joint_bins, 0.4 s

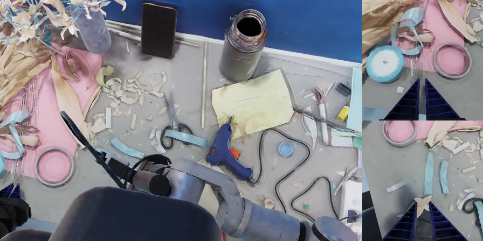R joints -33 -25 62 -119 -29 79 -83, 217 59 57, 13 44 -89, 96 -29 0, 23. L joints 55 37 -13 -133 -20 28 38, 153 320 48, 67 8 -74, 12 -99 0, 12. Camera 122 -60 1151, 22 4 -98, 18 -98 0

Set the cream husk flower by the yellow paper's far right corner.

125 107 111 116 107 129 120 40 128 128 128 128 128 128 128 30
